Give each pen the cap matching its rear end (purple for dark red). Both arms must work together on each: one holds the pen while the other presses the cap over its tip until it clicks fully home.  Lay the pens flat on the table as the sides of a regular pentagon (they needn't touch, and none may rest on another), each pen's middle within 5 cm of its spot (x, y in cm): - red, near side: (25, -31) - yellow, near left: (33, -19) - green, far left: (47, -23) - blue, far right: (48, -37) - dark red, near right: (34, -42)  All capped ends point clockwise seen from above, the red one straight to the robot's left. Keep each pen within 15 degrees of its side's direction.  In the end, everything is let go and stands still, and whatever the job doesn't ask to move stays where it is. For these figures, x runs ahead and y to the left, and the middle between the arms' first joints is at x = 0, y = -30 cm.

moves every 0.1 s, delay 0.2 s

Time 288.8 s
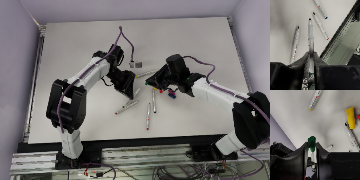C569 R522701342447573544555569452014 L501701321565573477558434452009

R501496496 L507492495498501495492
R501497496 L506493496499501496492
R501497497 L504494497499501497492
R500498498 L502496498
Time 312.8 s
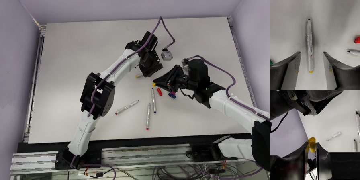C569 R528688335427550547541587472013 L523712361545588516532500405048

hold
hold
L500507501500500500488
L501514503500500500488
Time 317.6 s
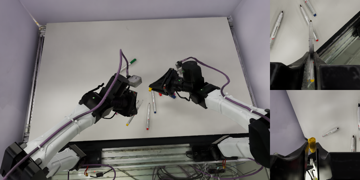C569 R523691330424553538547585474013 L506687301560577523577454456009

R494488493502499503490 L508496511501496499492
R496489495502500503490 L508496511502497499492
R496490495501500503490 L508491510504498498492
R496491496 L508487510505498497492
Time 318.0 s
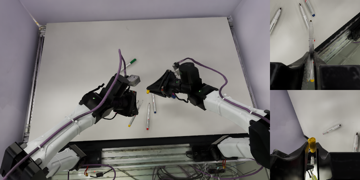C569 R521690328424553537547585476013 L506689301558579521579452462009

R496490496501500503490 L507487509505498497492
R496491496 L507487509505498497492
R497493498 L507488508505498497492
R498497500 L506489508505499498492
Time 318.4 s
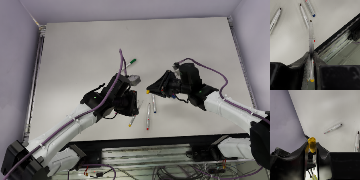C569 R521689327423552537546585476013 L506689302558578522579452462009

L504492506503499498492
L502495502
hold
hold
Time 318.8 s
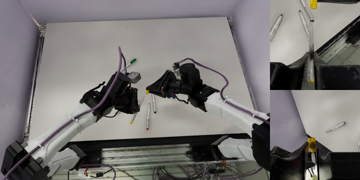C569 R520688327422551537545586477013 L508686304559576526579452462009

hold
R501502500
R501502500
R501502500
R501502500
hold
L500500498
L501500498
R499502498 L501500498
R498502496
R497501494
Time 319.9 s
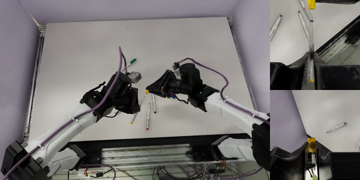C569 R520688327422550538545586477013 L508686304560576526578452461009

R496500493
R496498495
R497496497
R498494499
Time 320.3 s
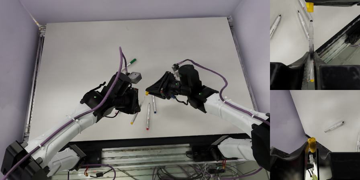C569 R520689326423552537546586476013 L508686304560576526578452461009

R498493500
R498493499
R498493499
R498493499
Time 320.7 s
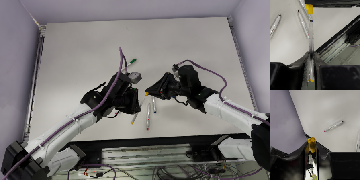C569 R520690325423552537546585476013 L508686304560576526578451461009

R499494500
R499496500
R500498501
hold
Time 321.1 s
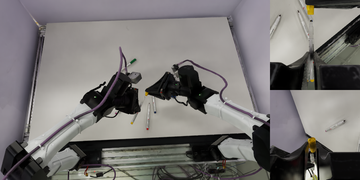C569 R519688325422551537545586476013 L508686304560576526578451461009

hold
R500500500 L500501500
R499500500 L500502500
R499500499
R499500498
R499500498
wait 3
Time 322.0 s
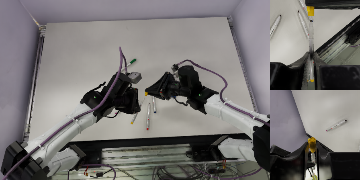C569 R519688325422550537545586477013 L508686304560576526578452461009

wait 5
R499500498
R498500497
R498500496
R498500496
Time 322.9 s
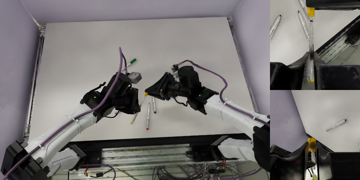C569 R519688324422551537545586477013 L508686304560576526578452461009

R499501497
R499501498
hold
hold
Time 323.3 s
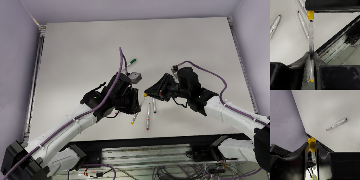C569 R518688323422551537545586477013 L508686303560576526578452461009

hold
R499501498
R498501497
R497501494
R496501492
R495500491
R495501490
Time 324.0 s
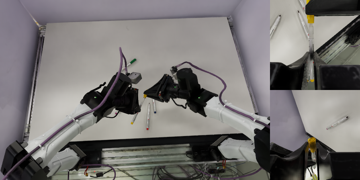C569 R517688321422550536545586477013 L508686304560576526578452461009

R495501489
R494500488
R492502479497496500490 L506491514507498497492
R490503470493490501490 L511482528513495494492
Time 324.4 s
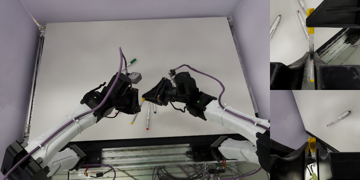C569 R515688317421550536545586477013 L509686303560576526578451461009

R488503457490482503490 L517469543520492490492
R484504442486475504490 L522456558527490485492
R483504433484471505490 L524447566532488483492
R483503424481468505490 L527438575536486480492
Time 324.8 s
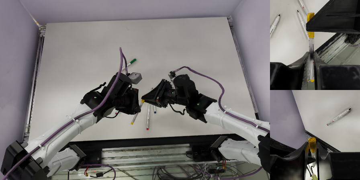C569 R515688316422551537545586477013 L509686303560576525578451461009

R484504426481468505490 L526438574535487481492
R484504426481469505490 L526438573535487481492
R484504426481469505490 L526438573535487481492
R484503426481469505490 L526438573535487481492
R487504445486476504490 L522454556527490485492
R490504463491484502490 L517470540519494490492
R494503480495491501490 L510483522511497494492
R499502497499499500490 L504496505503500499492
R501501502499500499490 L501498499501500499492
R503501507500501499490 L498500494500501500492
R503501507 L497500493
R504501508 L496500493
R503501507 L495500494
R503501507 L496500494
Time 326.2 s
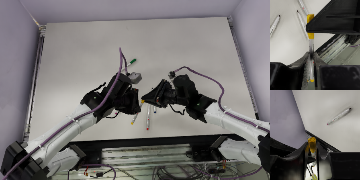C569 R515688316422550537545586477013 L509686303560575526578451461009

R503501508 L496501495
R503501508 L496501495
R503501508 L496501495
R503501508 L496501495
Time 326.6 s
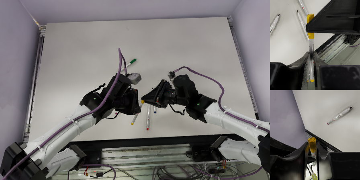C569 R515688316421550536545586478013 L509686303561575526578451462009

R503501508 L496501496
R503502508 L496502497
R503502508 L496502496
R504503506499503498490 L497503495
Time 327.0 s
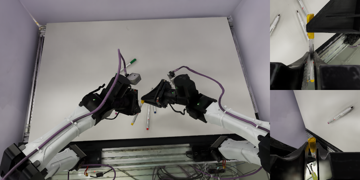C569 R514687316420549535545587479013 L508686303560575528578451462009

R504503506499503498490 L497503495498502502492
R504503505500504498490 L497503494498502502492
R504503505500503499490 L498503495
R504503505500503499490 L498502495
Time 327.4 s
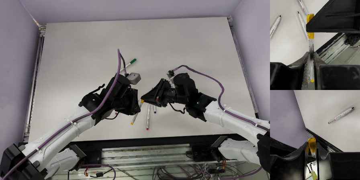C569 R514687316420550534545587479013 L508685303560575529578452461009

R504503504500503499490 L498502495
R503503504500503499490 L498502495
R503503504500503499490 L498502495
R503503504500503499490 L498502495
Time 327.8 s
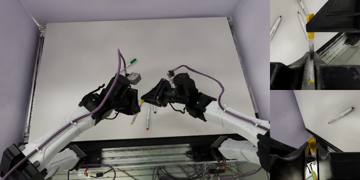C569 R514687316420550534545587479013 L508686303560575529578452460009

R503503504500503499490 L498502495
R503503504500503499490 L498502495
R503503504500503499490 L498502495497500501492
R503503504500503499490 L498502495497500501492
R502503501500503499536 L500502499497500501492
R500503497500503499536 L502502502497500501492
R500503498500503499532 L503502502497500501492
R492500487 L509496510501499497492
R492496481499494502500 L512493514502498495492
R493494478499493503500 L514492516503498494492
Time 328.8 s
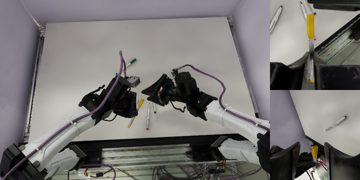C569 R517689321426552542546585475048 L505688299556579523580454461009

R501488472499492503500 L514492516503497494492
R508480468500492504500 L515492516503497494492
R513479466501489503500 L513493519504495496492
R516485466500487501500 L510494522504494497492
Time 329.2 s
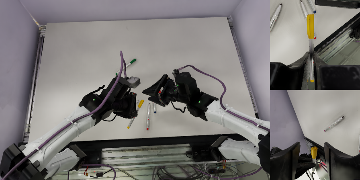C569 R519687320427553543546585474048 L505689299556580522580454461009

R517504470502477492500 L499501535506484503492
R517517472503469484500 L487510547506475510492
R519523477508458477500 L473521565507463518492
R520521481511451473500 L464528576508456524492
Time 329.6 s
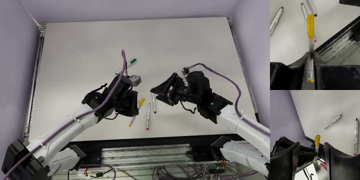C569 R528684320429554544550584477048 L506690302554581524582456464009

R522522482513445471500 L457532581508451527492
R525526480513443469500 L453534580508449530492
R527527479513442469500 L453533571508453528492
R529528480513443469500 L455531563508457526492
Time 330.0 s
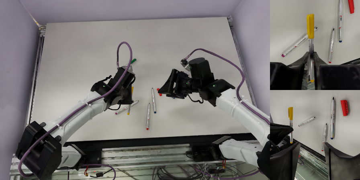C569 R539691325439574527578561508048 L496702323518590539598480501009

R532528484513445468500 L464526543508469519492
R533527490514446467500 L473522530508478513492
R531524493513449469500 L481518517507486508492
R528522496513452471500 L488516514507490504492
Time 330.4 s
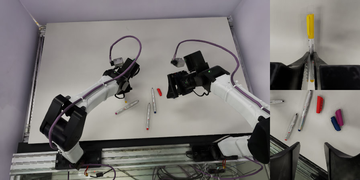C569 R551699325458590514581530551048 L487713335487590541595501530009

R517516495509460479500 L490515512507492503492
R507511495506468485500 L490514509506494503492
R498508492502478493500 L489510508505494503492
R491506489499484497500 L490506508505495503492
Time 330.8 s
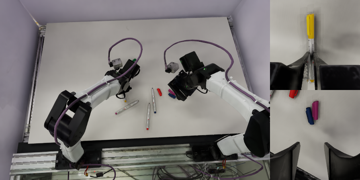C569 R560704328477596515566504575048 L487716337484589542594501534009

R487505487498488501500 L490504508504495503519
R484504485497490503500 L489504507504495503519
R483504485496491504500 L489504506504495504517
R482505484496492504500 L489504506504495504500
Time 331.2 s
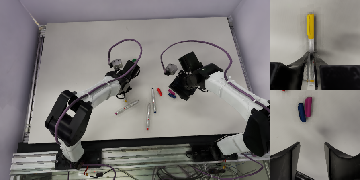C569 R563704329483597517558496581048 L487717337484589543594500534025

R484504485496493504500 L490503505503495503500
R489504487496495504500 L493502503502497502500
R494503492497498503500 L496501502
R498501496
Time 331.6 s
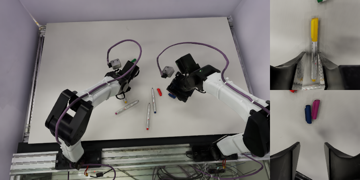C569 R559705327481597514553498585048 L485718338480587544593502538027

R499500498
hold
hold
hold
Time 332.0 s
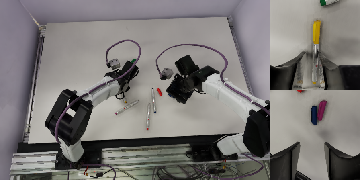C569 R559706325479597512552501585048 L484718339479587545592502539027

R500498501
R500498501
R500498501
R500498501
R500498501
R500498501
L501496499
R500499501 L501493499
L501479499
R500500501 L501466499
R500502501 L502457500
R500505501 L504451503
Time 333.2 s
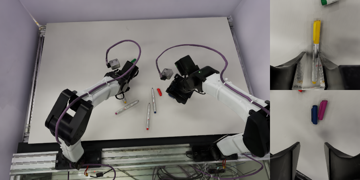C569 R559706325479597512552501585048 L483718338478588543592504538027

R500510501 L503458502502500498521
R501515502 L502470500502500498521
R500517503 L501480498501500499516
R499517505 L501484499
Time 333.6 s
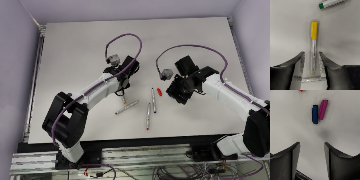C569 R559707325479597511552501585048 L484710339478587544592504538039

R499514506 L502484500
R499512505 L502483502502500498500
R499510505 L503484503503500498500
R500509504 L503486504503500498500
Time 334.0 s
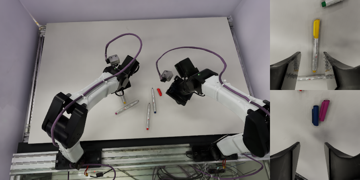C569 R559709325479597512552501585048 L483709338477588542592505538048

R500509503 L503493502
R500509503
R500509502 L500503499
R501506501 L500503499
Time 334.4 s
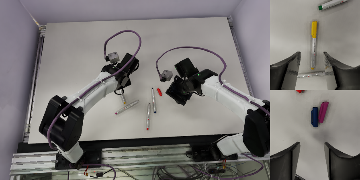C569 R559710325478597513552500585048 L484704339479587545592502539048

R501503501 L500503500
L500503500
L500503500
L500503500
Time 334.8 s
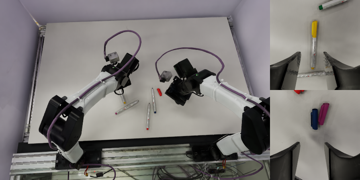C569 R559712325479597512552501585048 L484704339479587545592502539048

L500503500
L500503500
L500502500
R499506500499500500480 L500502500
R497512501499501500480 L500502500
R496517502499501500485 L500502500
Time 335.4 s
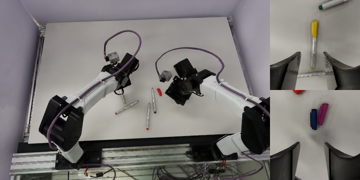C569 R559712326479597513552500585045 L484704339479587545592502539048

R497519501 L500502500
R497514501 L500502500
R497510502 L500502500
R495505504 L500502500
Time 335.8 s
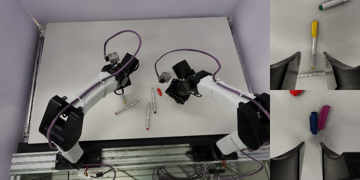C569 R559717325480597511553502585028 L484704339479587545592502539048

R494503504 L500502500
R489501506
R484500509
R481499512
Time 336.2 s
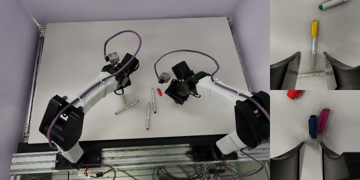C569 R558719326480597511554501584028 L484705339479587545592503539048

R479497516503500501500
R483497514503500502500
R487498510502500502500
R490498509502499503500
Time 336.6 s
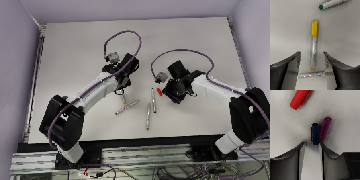C569 R555720327482598510553501584028 L484705339479587544592503539048

R490498508502499503500
R490498508502499503500
R490498508502499503500
R491498508502499502500
R492498506502499502500
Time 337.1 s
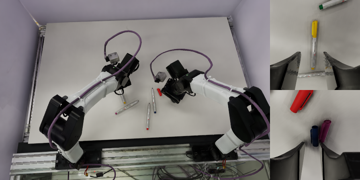C569 R554720328482598511554501584028 L484705339479587544592503539048

R495498503
R497498501
hold
R501499497
